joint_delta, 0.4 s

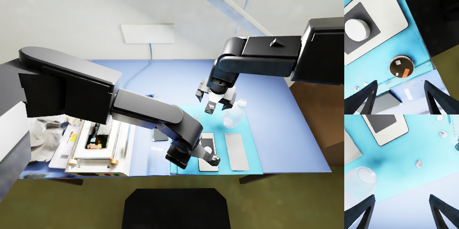R joints -72 24 99 -83 22 72 -7, 550 -131 105, 0 0 -100, 43 90 0, 83. L joints 63 -11 -112 98 49 -22 -68, 373 -15 67, 1 0 -100, -85 52 -1, 71. Torso joints 62. Base. Camera 221 25 587, 50 -1 -86, -1 -100 0

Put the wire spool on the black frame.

R500500500501500500500501 L500503494497496500512501
